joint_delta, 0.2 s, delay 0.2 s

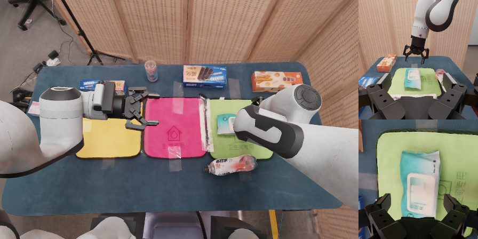R joints 24 4 -25 -149 15 163 24, 484 -263 110, 18 4 -98, -97 -13 -19, 85. L joints -19 3 32 -145 -79 93 102, 433 103 257, 9 -98 -17, -100 -9 0, 85. Camera 193 17 838, 34 2 -94, 8 -100 1

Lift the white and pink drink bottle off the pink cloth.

R521386520445296251672500 L500500500500500501500499
